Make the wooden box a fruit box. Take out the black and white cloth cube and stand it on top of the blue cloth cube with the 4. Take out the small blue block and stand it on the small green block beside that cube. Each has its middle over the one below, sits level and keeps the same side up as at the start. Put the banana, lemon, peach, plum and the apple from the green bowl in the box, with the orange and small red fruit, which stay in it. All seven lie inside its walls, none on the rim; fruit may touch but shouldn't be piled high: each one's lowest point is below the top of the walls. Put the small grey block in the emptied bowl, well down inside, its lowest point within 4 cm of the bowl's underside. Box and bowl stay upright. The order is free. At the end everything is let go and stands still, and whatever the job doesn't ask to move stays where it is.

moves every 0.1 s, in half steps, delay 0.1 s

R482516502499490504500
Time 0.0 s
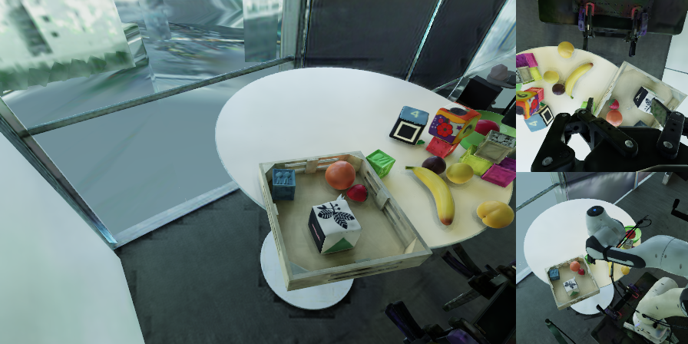C546 R589550324504600500420503440087e653465225

R465532507500480508500
R436560508500462508500
R415584507498448507500
R394608506497434505500
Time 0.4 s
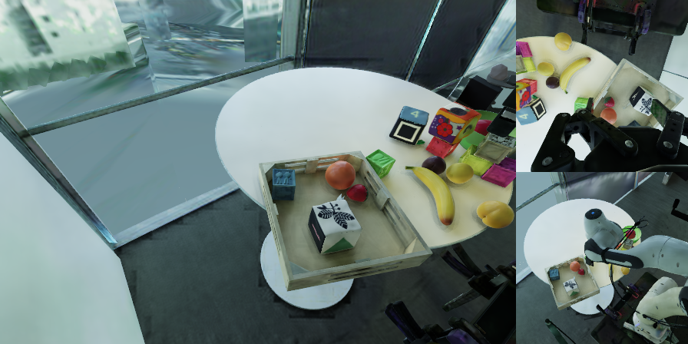C546 R584554325502600501427503432087e652464228

R380624506497424503500
R372632508497418503500
R370636506496416501500
R368634509496414501500
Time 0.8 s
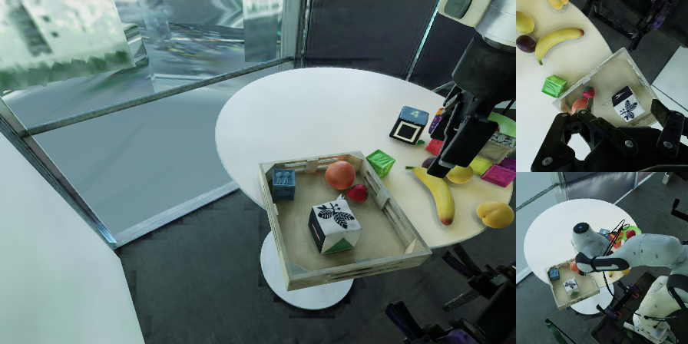C546 R568572324501600502457502410087e643462241

R367630511496414501500
R375616513496422501500
R386606513496430501500
R412582510498446500500
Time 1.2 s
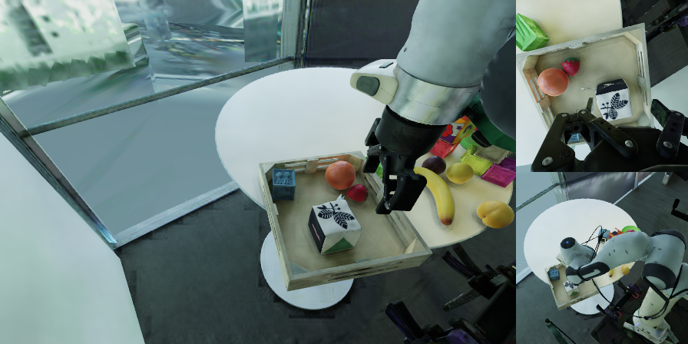C546 R551591323501600501498501400087e628463256

R434562509499458502500
R459534508500472502500
R474512511501484504500
R484496510501492504500
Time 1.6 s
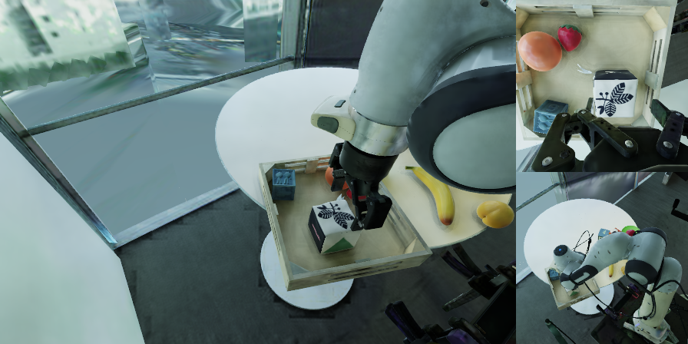C546 R543602323501600500518499402087e617466265

R486490510501494504500
R487490507
R489492507
R493494504
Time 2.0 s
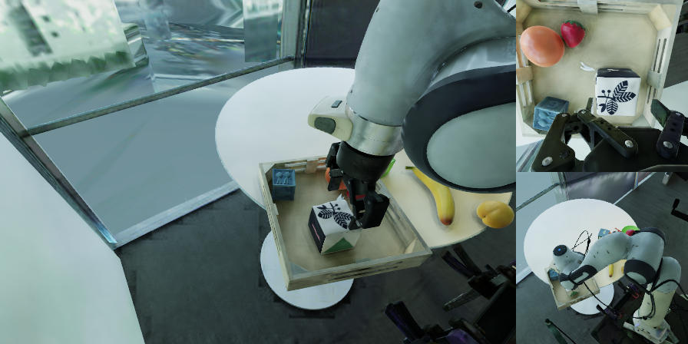C546 R542602324501600500520500402087e617466265

R495496503
hold
hold
hold
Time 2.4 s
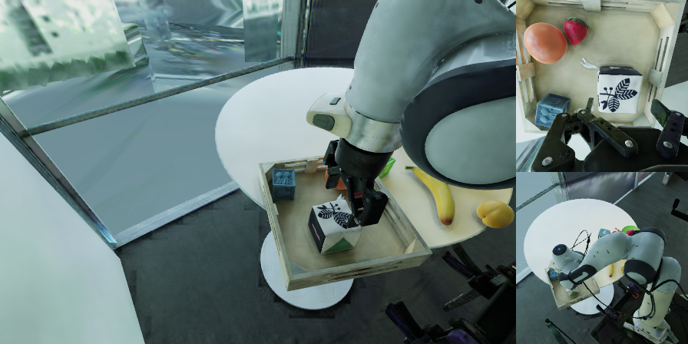C546 R541601324500600500521500402087e617466265

hold
hold
hold
hold
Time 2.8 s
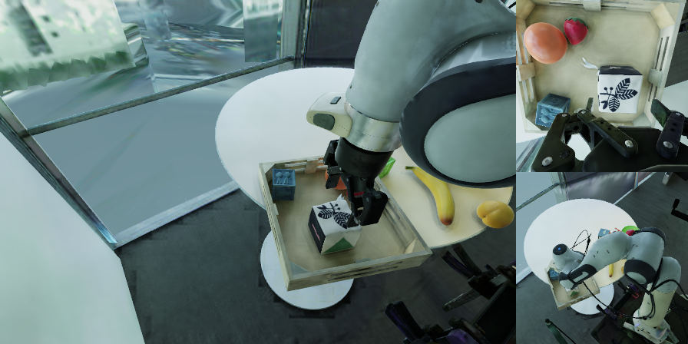C546 R541601324500600500521500402087e616466266

R496530501
R491560504
R493580504
R497590503
R500578502
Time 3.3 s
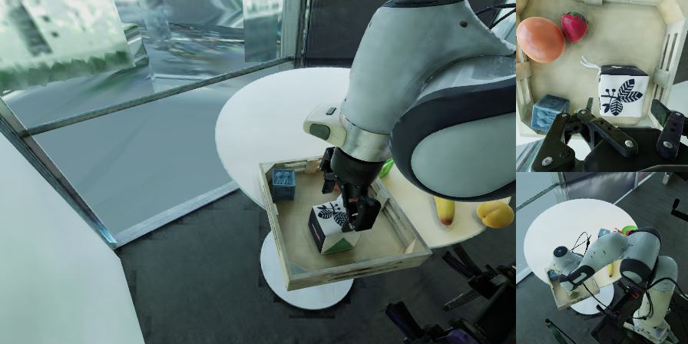C546 R540607325499600500521500402087e613468268

R502560501
R506540499
R508528498
R508514498
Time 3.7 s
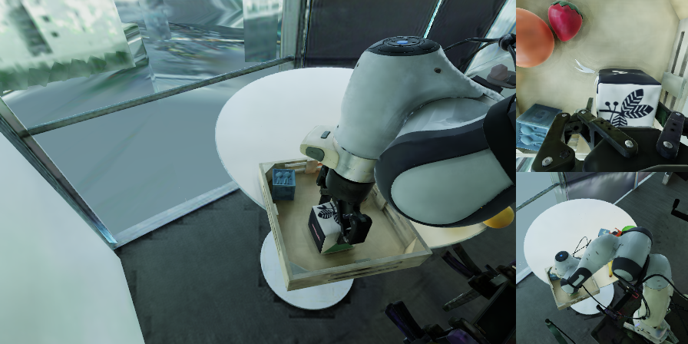C546 R540616324499600499521499402087e608471273

R508508498
R508504498
R508502498
R508502498
R508502498
R506502500503500497460
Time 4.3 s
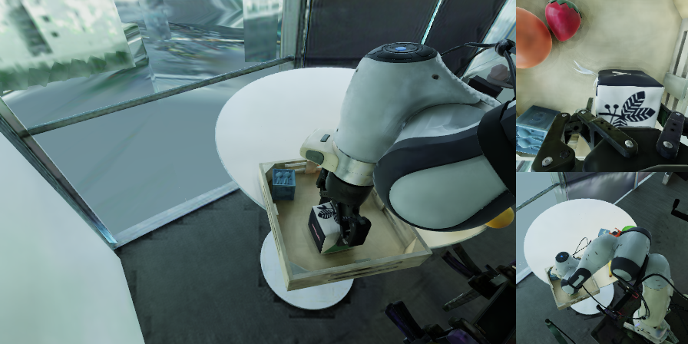C546 R540618324499600499521499402087e608472273

R504500501503500497460
R502498501501502498460
R502498501502502500460
R502498500500502500460
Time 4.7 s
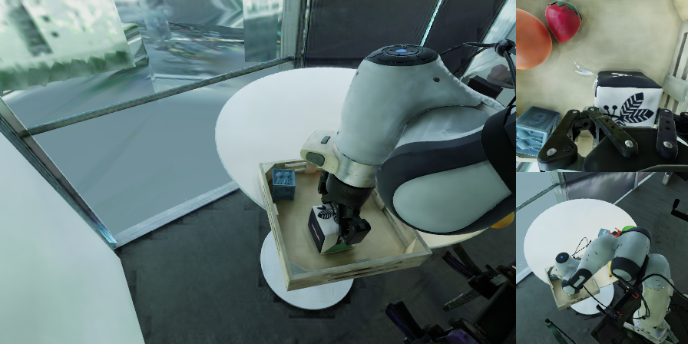C546 R541618324500600500521500402069e608472273

R502498500500502500460
R507474496500500500460
R511448493
R531418515500506500490
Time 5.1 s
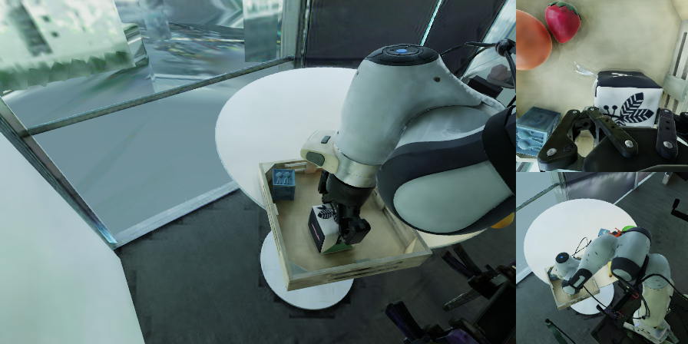C546 R541617324499600500521500402069e609471273

R550394535500512498490
R580390570498520499490
R599394597498526499490
R609406613496528499490
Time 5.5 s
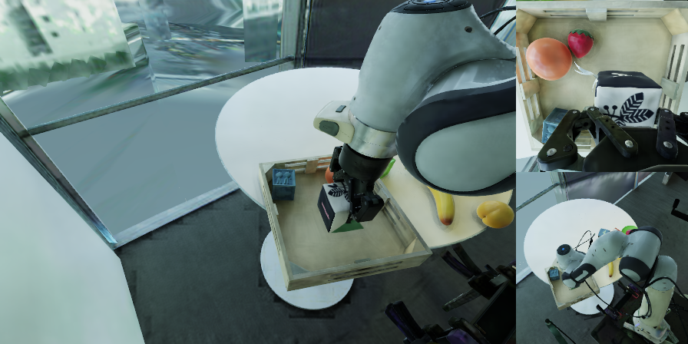C546 R547605332500600502514502401069e616468269

R610414616494528500490
R602418618494526501490
R597420620494526501490
R592420619494526501490
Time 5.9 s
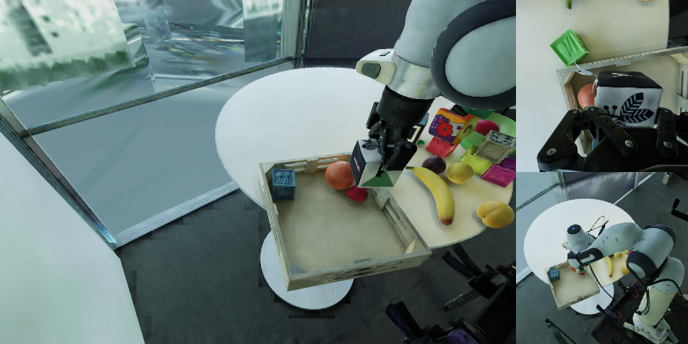C546 R565593351501600503497503400069e624465267

R588420620492526502490
R588420620492526502490
R587422624493524504490
R584426627493524504490
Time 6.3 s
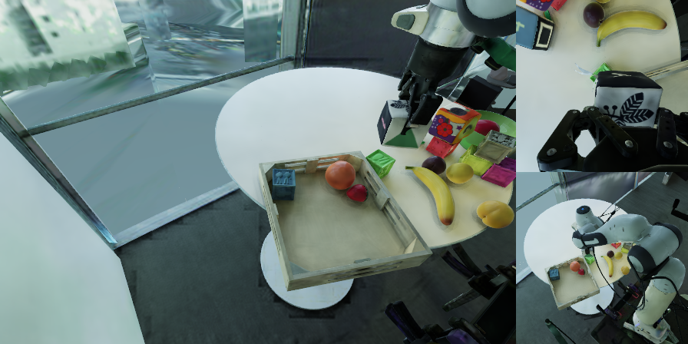C546 R582581369502600504480504402069e627465270

R581432632491526504490
R577434633491526504490
R576436637491524506490
R575436640491524506490
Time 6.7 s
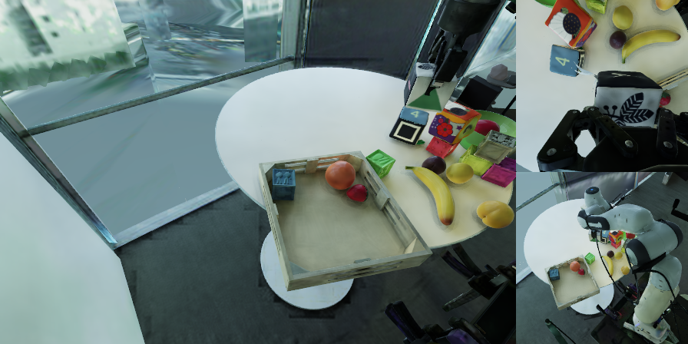C546 R599569388503600504464505407069e628467276

R575436642491524506490
R564464638491522506490
R553490635493518506490
R529558612493512506490
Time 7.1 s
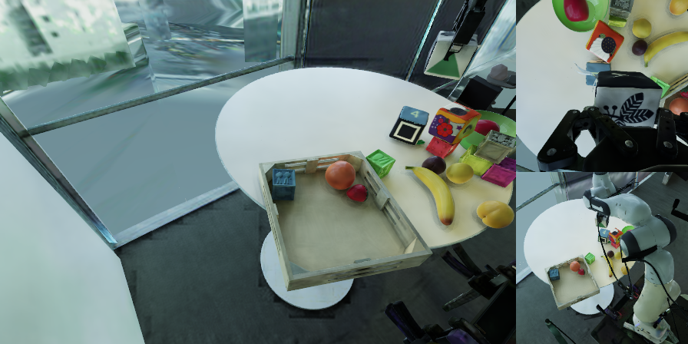C546 R615560406503600504449505414069e628472287

R509612593491506506490
R491654560492500508490
R480672544496496507490
R477648522498494509490
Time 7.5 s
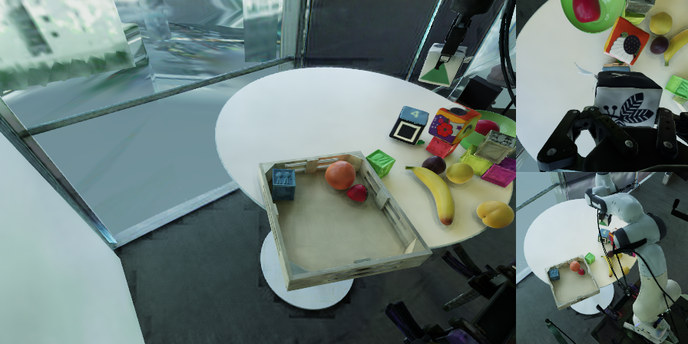C546 R621574417504600501443503418069e626481299

R476618504498494509490
R477566498499494511490
R477526498501494512490
R477502500501494512490
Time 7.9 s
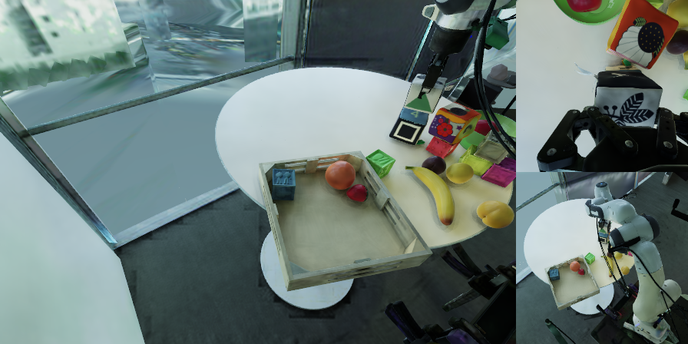C546 R621593419506600500444503417069e624487305

R477496500501494512490
R477496498499494513490
R477496498499494513490
R481496497501494510490
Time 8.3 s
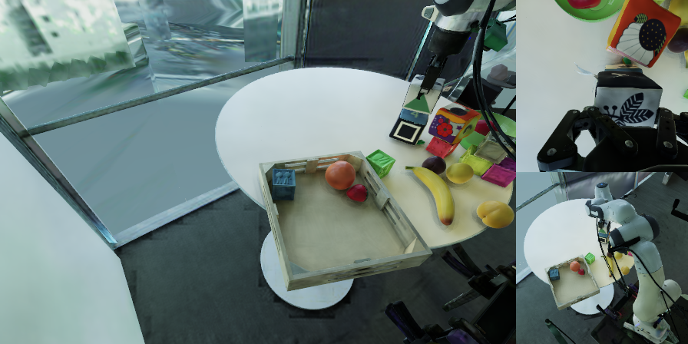C546 R620593419504600500444502417069e624487306

R489498497500496506490
R493498498
hold
hold
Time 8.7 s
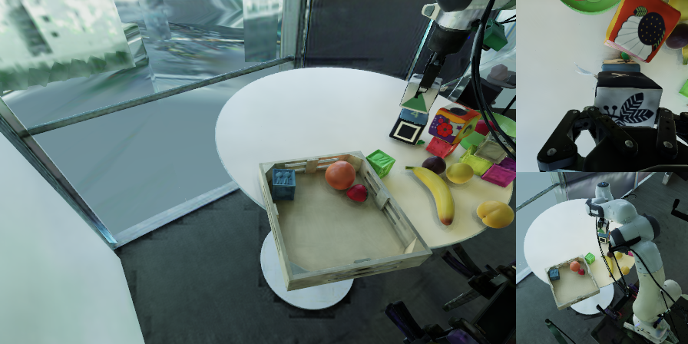C546 R618592419500600500446500416069e624487305

R501502498
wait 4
R504508491
R508516482
R509524479
R507526480
R506524482
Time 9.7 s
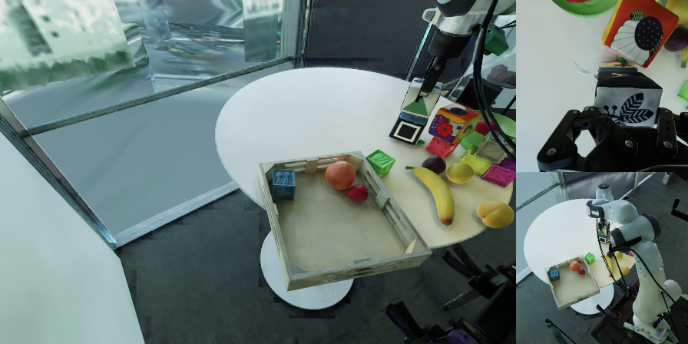C546 R619595416500600499446499416069e625486305

R502520485
R501512489
R499504496
hold
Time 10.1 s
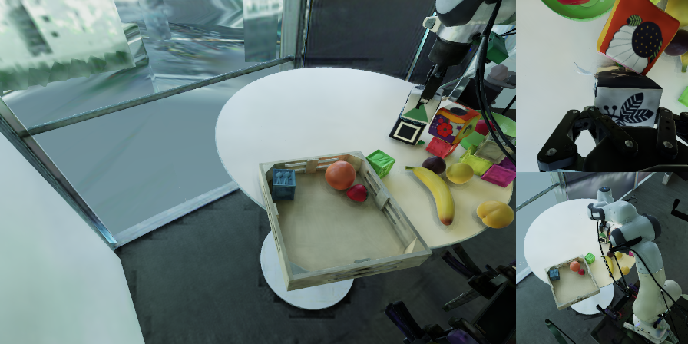C546 R619598414500600499446499416069e625486304

hold
hold
hold
R498500500502500500518
R498500500502500500518
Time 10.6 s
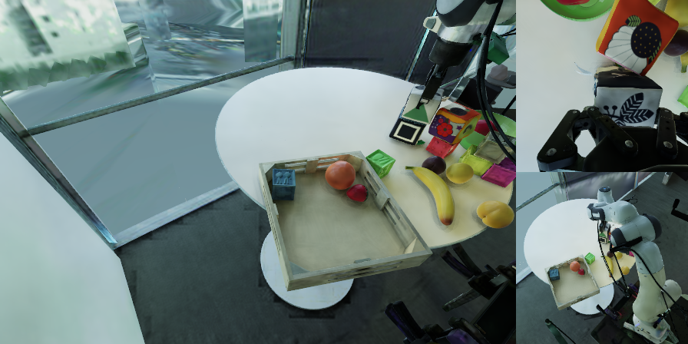C546 R619598414500600500446500416069e625485304

R500500500500500500518
R500500500500500500513
hold
hold
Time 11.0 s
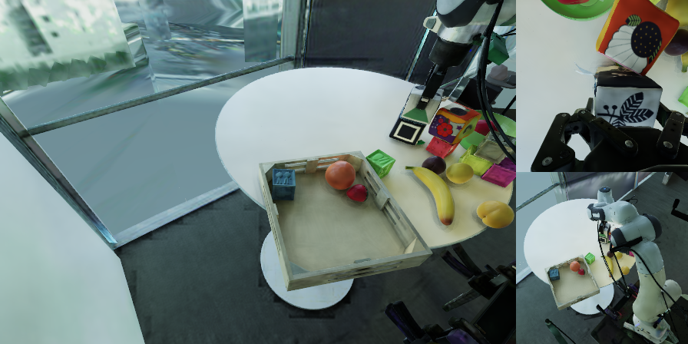C546 R619598414500600500446500416087e625485304

hold
R500470494
R501440487
R503408479500502498500
R505386470498506499500
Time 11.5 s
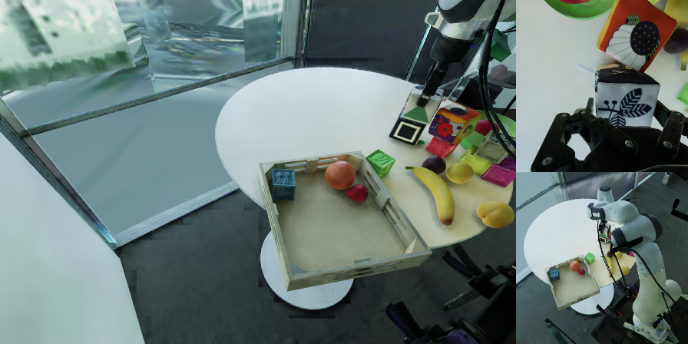C546 R619594415499600501446501416087e625484302

R505408439497524497500
R507438414495540495500
R507472372494562493472
R506494344494576493472
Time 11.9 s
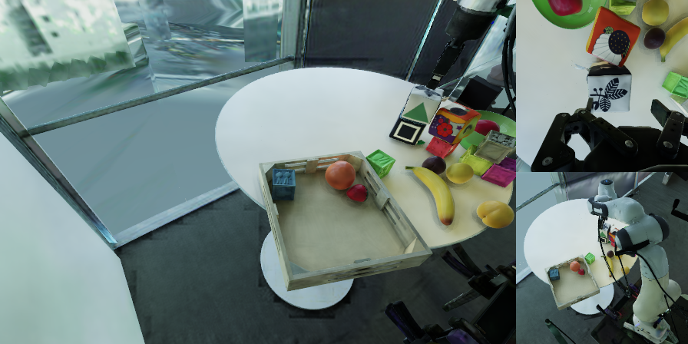C546 R617581409497600502437500423086e627476293

R507500323496586493475
R506500311499590494485
R506496306500592494494
R507492308503592495500
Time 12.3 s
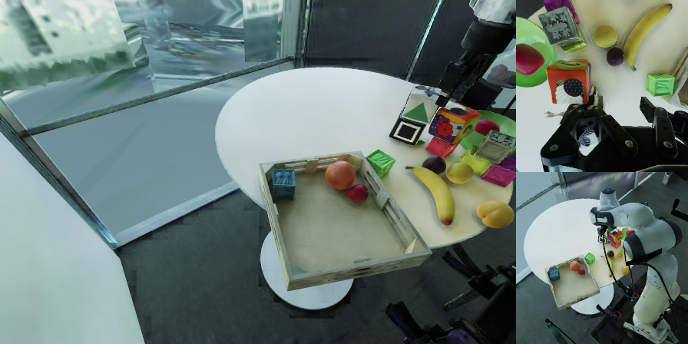C546 R616582385499600499411498455060e631467277

R507496331503582495500
R507502356505572497500
R506546403505554497500
R507588445505538495500
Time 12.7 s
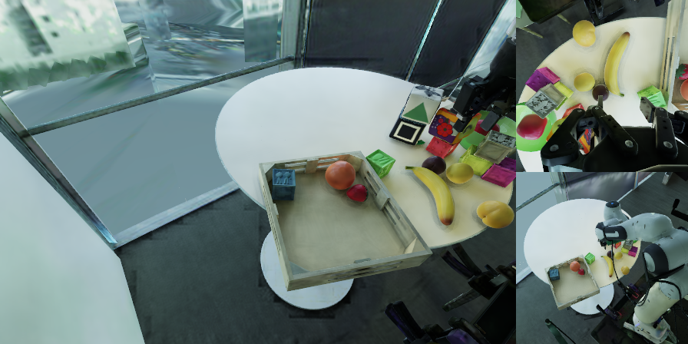C546 R615583360498600498400498493060e639462260

R509630479505522495500
R510656499502514493500
R510644506500510494500
R509624504499508494500
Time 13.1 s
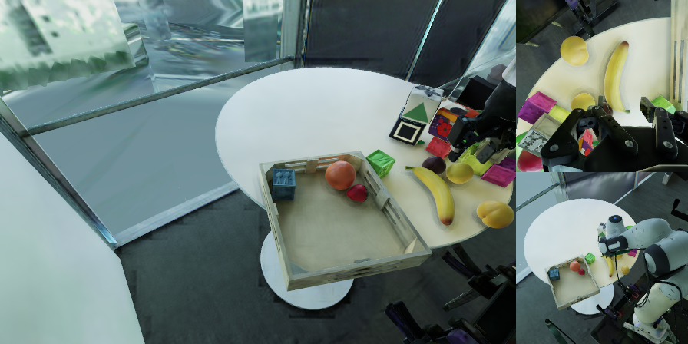C546 R615599353498600501400498503060e638462260

R506578509499504494500
R503542514
R499514519
R497502519
